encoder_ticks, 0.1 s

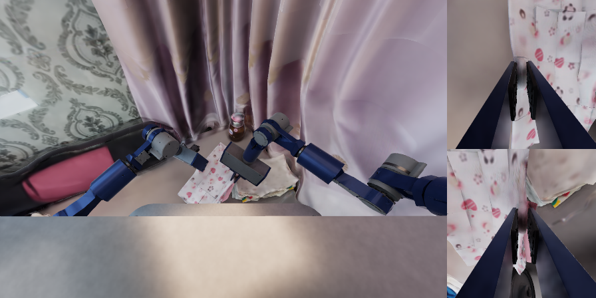R joints -57 93 39 -63 31 78 77, 433 -38 140, 3 20 -98, -54 -82 -18, 9. L joints -101 -98 132 -82 -11 76 -10, 488 99 139, 14 -32 -94, -54 -82 20, 9. Torso joints 13. Base. Camera 118 0 901, 50 1 -86, 0 -100 -1
1399,3101,2489,1334,2397,2932,2928,9,896,937,3547,1120,1927,2917,1931,9,13,0,0,2048

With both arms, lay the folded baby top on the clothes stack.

1399,3101,2489,1334,2396,2932,2928,0,896,937,3547,1120,1927,2917,1932,0,13,2,1,2035
